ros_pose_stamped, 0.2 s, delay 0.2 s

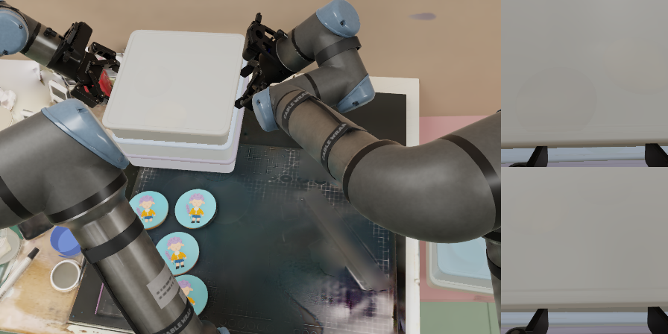R 690 130 153, 5 69 -72, 100 -8 0, 87. L 691 400 154, -5 -68 -73, -100 8 -1, 87. Camera 13 -7 987, 49 10 -86, 6 -99 -8
right_pose: {position: {x: 0.6898, y: 0.1304, z: 0.1534}, orientation: {x: -0.681, y: -0.631, z: -0.274, w: 0.253}}
right_gripper: {position: 0.0874}
left_pose: {position: {x: 0.6909, y: 0.4004, z: 0.1540}, orientation: {x: 0.631, y: -0.683, z: 0.253, w: 0.267}}
left_gripper: {position: 0.0875}

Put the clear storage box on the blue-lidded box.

right_pose: {position: {x: 0.6858, y: 0.1154, z: 0.1556}, orientation: {x: -0.679, y: -0.632, z: -0.274, w: 0.255}}
right_gripper: {position: 0.0876}
left_pose: {position: {x: 0.6872, y: 0.4158, z: 0.1598}, orientation: {x: 0.630, y: -0.683, z: 0.253, w: 0.269}}
left_gripper: {position: 0.0871}
